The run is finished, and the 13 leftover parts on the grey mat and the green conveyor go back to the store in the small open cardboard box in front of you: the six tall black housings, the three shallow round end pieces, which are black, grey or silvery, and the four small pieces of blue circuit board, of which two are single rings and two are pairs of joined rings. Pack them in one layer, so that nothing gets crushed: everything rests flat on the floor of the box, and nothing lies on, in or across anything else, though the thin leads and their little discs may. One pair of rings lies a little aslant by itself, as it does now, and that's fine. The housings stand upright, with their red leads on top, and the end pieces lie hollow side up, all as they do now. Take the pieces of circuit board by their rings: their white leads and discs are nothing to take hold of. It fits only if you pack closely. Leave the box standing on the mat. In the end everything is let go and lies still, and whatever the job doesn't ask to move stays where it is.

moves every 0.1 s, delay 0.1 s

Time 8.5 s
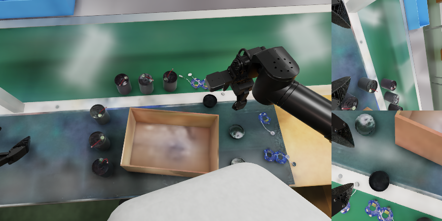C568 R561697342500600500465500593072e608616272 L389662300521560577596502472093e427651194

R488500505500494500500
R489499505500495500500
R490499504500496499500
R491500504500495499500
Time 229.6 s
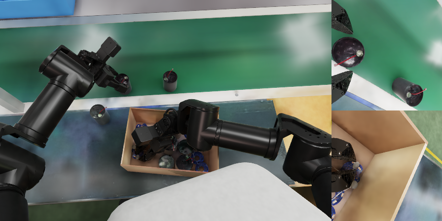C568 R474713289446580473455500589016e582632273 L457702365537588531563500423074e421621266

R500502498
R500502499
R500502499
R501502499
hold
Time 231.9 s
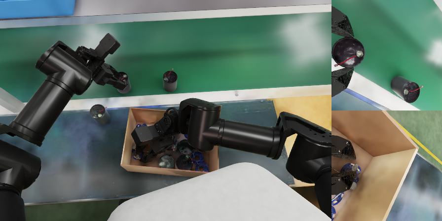C568 R475709288447580472455501589023e584630273 L457697364538588530562500422059e419619266

R501483501 L501483499501504500500
R501483502 L503483499500504500500
R500482501 L502483498500504500500
R500482502 L502483497501504500500
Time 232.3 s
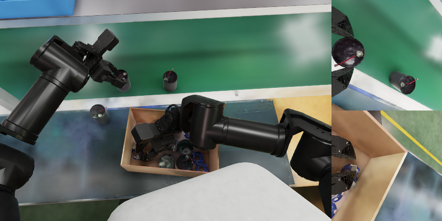C568 R476703288447580472455501589023e586628274 L458691363539588528559499419059e417617266

R499482502 L502484496501504500500
R499483502 L503484496500504500500
R499482501e502499500 L503483496500504500500
R499482502e502500500 L503483496501504500500
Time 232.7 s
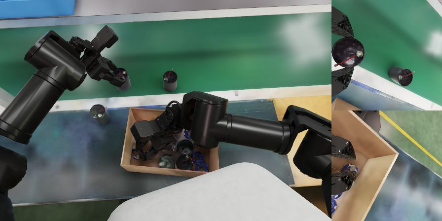C568 R476697288447580472455501589023e587627275 L458685361541588526554499416059e414614266

R499483501 L503484495501504500500
R499484501 L504485494500504500500
R499483501 L504485494500504500500
R499482502 L504485494501504500500e495499497
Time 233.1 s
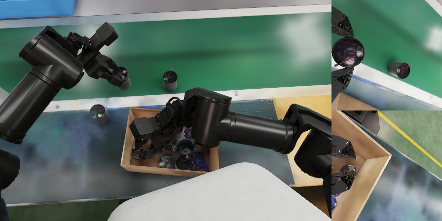C568 R476691288447580472455501589023e588626276 L460680359542588523550500413059e412612265

R499483501 L503485493501504499500e495500496
R499483502 L505485493500504499500
R499482502 L503485494500503500500
R499482502 L504484495501504500500
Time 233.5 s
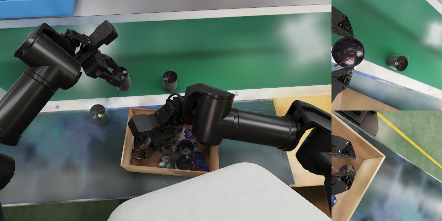C568 R476685288447580472455501589023e588624277 L461675356543588521545499411059e410612264

R498482501 L504486493501504499500
R499483501 L505487492501504500500
R499483502 L505487491500504500500
R499482502 L505486491500504500500
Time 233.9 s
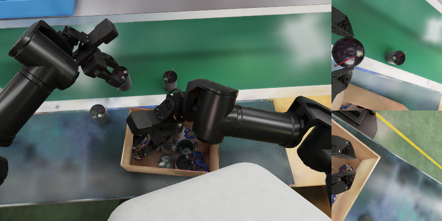C568 R476679288447580472455501589023e589622278 L463670353544588519540500409059e408610263

R499482501 L504487491501504500500
R498482501 L505487491501504499500
R502485501 L505487491500504499500
R506486502e504499499 L505487491500504500500
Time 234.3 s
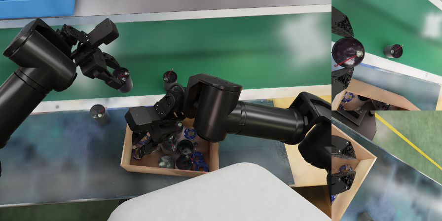C568 R476673288447580472455501589023e589620280 L464666349545588517536500407059e406608262

R510490502e508500497 L506488490501504500500
R512494502 L506490488500504500500
R514496501 L505490488500504500500
R514496501 L506490489500504500500
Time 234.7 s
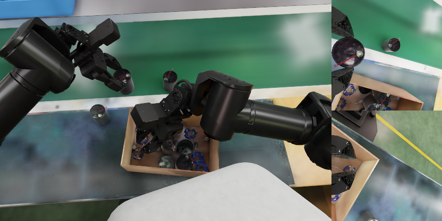C568 R481670289447580473455500589023e592619279 L466663344546588515531500405059e404607261

R513496501 L506491488500504500500
R513497501 L506492488501504500500
R514498500 L506493488501504500500
R514498500 L506493487500504500500
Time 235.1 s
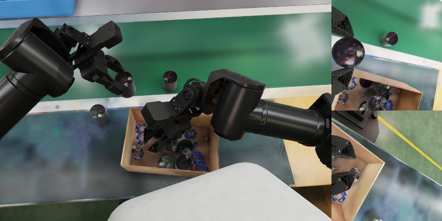C568 R487669289447580473455500589023e598618277 L469660340546588513526500403059e402606260

R514498501 L506494486500504499500
R514498501 L506496487500504499500
R514499501500499500500 L507496487500504500500
R514499500 L507496486500504500500
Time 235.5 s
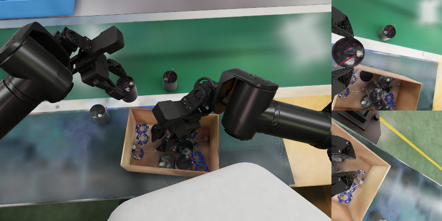C568 R493669290447580473454500589023e603617275 L471658335547588510521500402059e400605258

R514498501 L507497485500504500500e498505496
R514498501e511502491 L506499486500504500500e498506495
R514499501e511502491 L508498486500504499500
R513499501 L507498486500504499500
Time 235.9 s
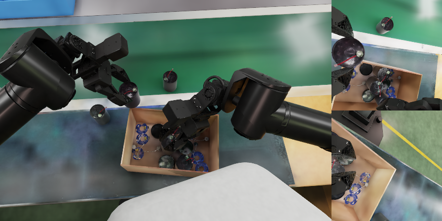C568 R499669290447580472454500589023e608616272 L473658329547588507516500401059e400607257

R514499501 L507498486500504500500
R514499501 L507498486500504500500
R514499501 L507498486500505500500
R514499501 L506499486500504500500
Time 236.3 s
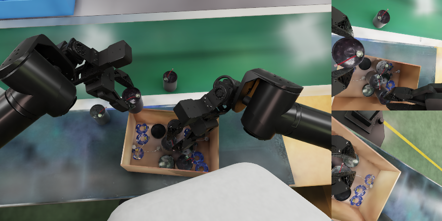C568 R505669291447580472454500589023e612615269 L476658324548588505510500401059e399607256

R514499501 L506500486500504500500
R514499501 L506500485500504499500
R514498501 L506500486500504499500
R514498500 L507499486501504500500
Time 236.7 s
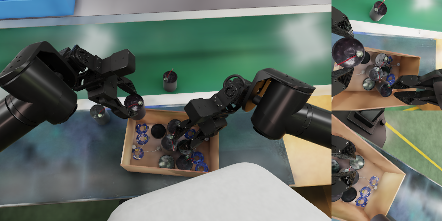C568 R510669291447580472454500589023e617613266 L478658318548588502505499400059e398607254

R515499501 L507498487501504500500
R515499501500499500500 L507499486500504500500
R514499501 L506500486500504500500
R514499502e508501490 L506500485500504500500
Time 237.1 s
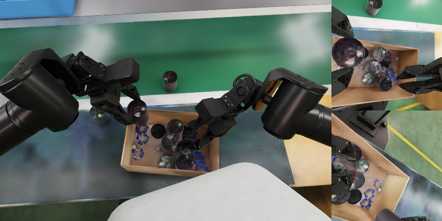C568 R516669291447580472453500588023e621611263 L481658313548588500500500400059e397607253

R515500502e508501489 L506500485500504500500
R514500502 L507500486500504500500
R515500502 L507500486500504500500
R515499502 L506500485500504500500
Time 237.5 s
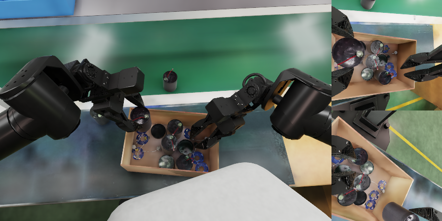C568 R522669292447580472453500588023e624611259 L484658308548588498495500400059e396608253

R515499501 L506500485500504500500e500506496
R514499501 L506501486500504500500e501506497
R514500502 L508500486500504499500
R515500502 L508499486500504499500
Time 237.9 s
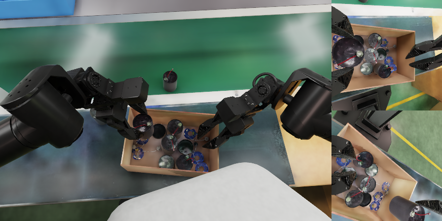C568 R528669292447580472453500588023e627608256 L486659302548588495490500401059e396609252

R515499502 L508499486500504499500
R515499502 L507499486500504500500
R515499502500499501500 L504499491
R515500502 L502499496
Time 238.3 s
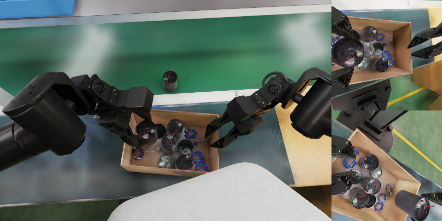C568 R534669292447580471452500588023e630606253 L489659297548588492485500401059e396610251

R515500502
R515500501
R515500502
R515500502
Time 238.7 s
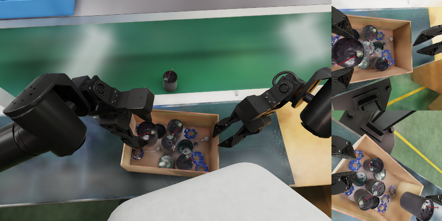C568 R540669293447580471452500588023e633603250 L489659297548588492485499401059e396610251

R515499502
R515499501
R514499502
R515500502e503500493
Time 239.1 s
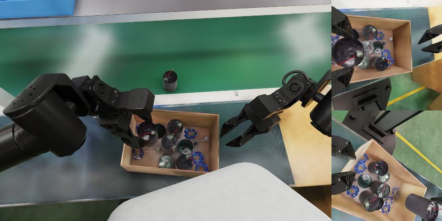C568 R546669293447580471452500588023e635601247 L489659296548588492484500401059e396610251

R515500502
R515500502
R515499502
R514499502
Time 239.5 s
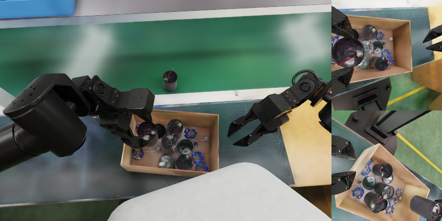C568 R552669294447580471452500588023e636600244 L489659296548588492484500401059e396610251

R513500501
R512500501
R510500501
R509499502
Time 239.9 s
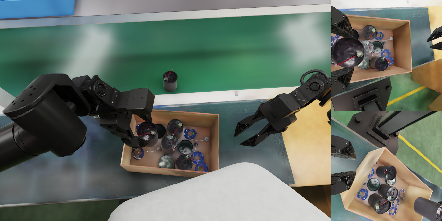C568 R557669294447580471452500588023e637598243 L489659296548588492484500401059e396610251

R508499501
R508499501
R507499501
R507499501
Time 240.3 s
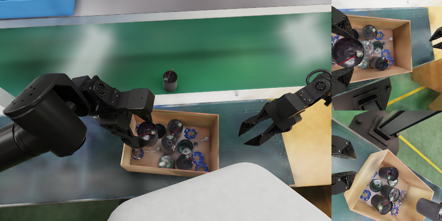C568 R560669294447580471452500588023e638597242 L489659296548588492484500401059e396610251

R506499501
R505500501
R504500501
R504499501500499500500
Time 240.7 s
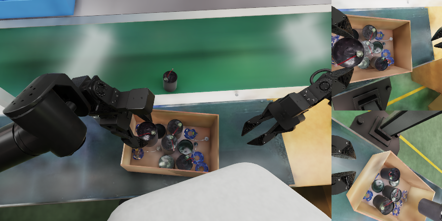C568 R562669295447580471452500588023e638597241 L489659296548588492484500401059e396610251

R504499501
R504499502
R504499501
R504499501
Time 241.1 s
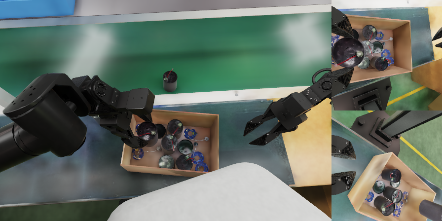C568 R564669295447580471451500587023e638596241 L489659296548588492484500401059e396610251

R504499501
R504499501
R504499501
R504499501
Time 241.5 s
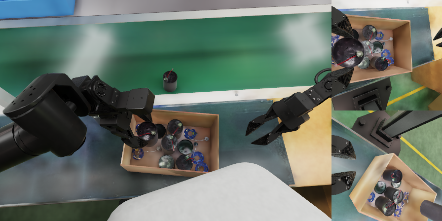C568 R566669295447580471451500587023e638596241 L489659296548588492484500401059e396610251

R503499501
R502499501
hold
hold
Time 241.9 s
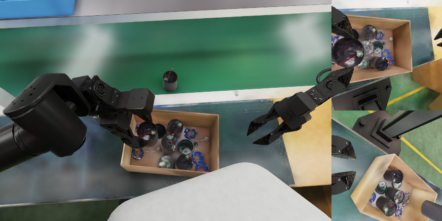C568 R567669295447580471451500587023e638596240 L489659296548588492484500401059e396610251

hold
L499514501
L499528501
L498539498
L498540497
L498540498
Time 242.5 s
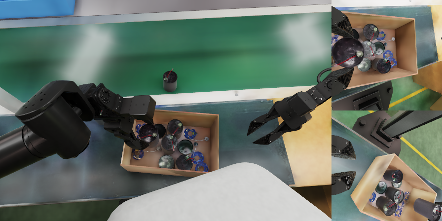C568 R567669295447580471451500587023e638596240 L489668297548587493484501401059e397613249

L498527498
L499528498
L502533500
L501534497e505516492
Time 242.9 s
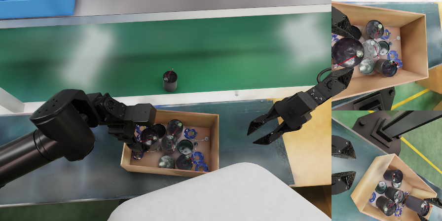C568 R567669295447580471451500587023e638596240 L489680298548588493484501401059e397617247

L503528497e506515493
L504524498
L504521499
L503517498
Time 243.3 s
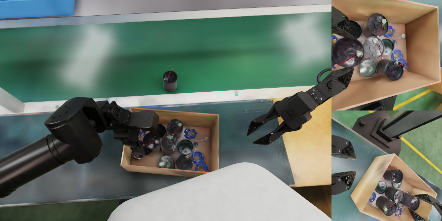C568 R567669295447580471451500587023e638596240 L490690297548588493484500401059e400622245

L502514499
L500512499
L499511499
L499509499
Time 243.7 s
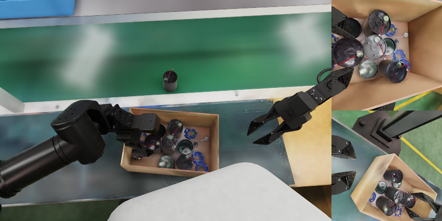C568 R567669295447580471451500587023e638596240 L491695297548588492484500401059e401624245

L500508499
L500507499
L500507498
L499507499
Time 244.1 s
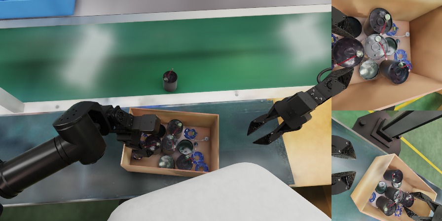C568 R567669295447580471451500587023e638596240 L491697297548588492484500401059e401624245

L499507499
L499505499
L500503499
L500503499
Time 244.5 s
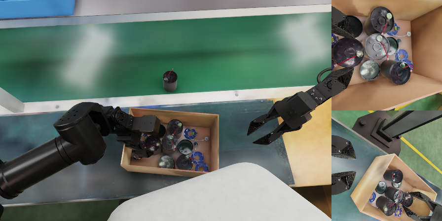C568 R567669295447580471451500587023e638596240 L491699297548588492484500401059e401625245

L500503499
L500502499
hold
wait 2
L500501500501500500514
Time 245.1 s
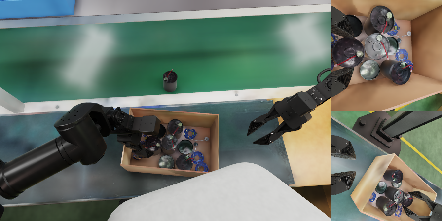C568 R567669295447580471451500587023e638596240 L491699297548588492484500401059e401625245

L500500500501500500506
hold
hold
hold
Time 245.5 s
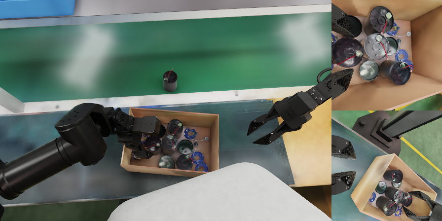C568 R567669295447580471451500587023e638596240 L491699297548588493484501401065e401625245

hold
L499489500
L499479500
L496461501
L491449502
L494442505501499499500
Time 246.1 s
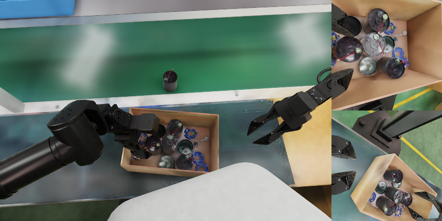C568 R567669295447580471451500587023e638596240 L490689296547588491484499401065e399622245

L498440505501498499500
L504459519502495498500
L508479533502493498500e514507514
L510490536500491498500e519511515
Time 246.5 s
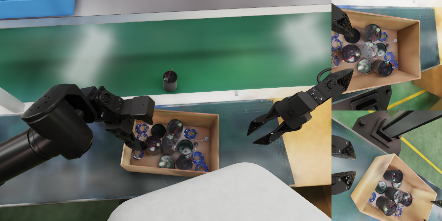C568 R567669295447580471451500587023e638596240 L489671300549587495489500401065e398616249

L512494535500491496500
L511498537500491497500
L510501538500491497500
L507500525501494498500
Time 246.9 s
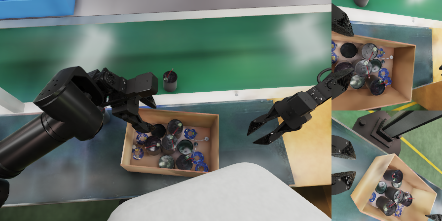C568 R567669295447580471451500587023e638596240 L493670314552585500501500400065e406620254

L506501525501493498500
L509503532500491498500
L510504537500490497500
L507501524500494498500
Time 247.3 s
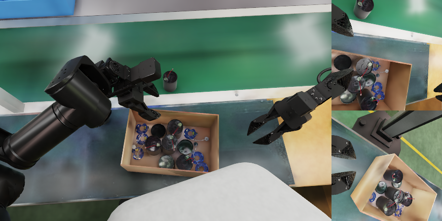C568 R567669295447580471451500587023e638596240 L496671325554584506512500401065e412622258

L506502524501493498500
L508504532501490497500
L510506536500489497500
L506504522500493498500
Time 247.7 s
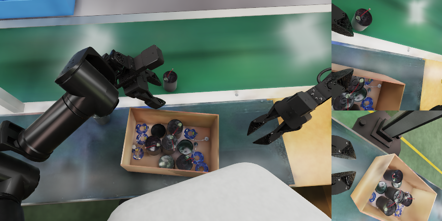C568 R567669295447580471451500587023e638596240 L499673337556582514523501403065e418625262

L507503523501492498500e519509504
L508505532501489497500e525510505
L512508534500488496500
L510507535501487496500
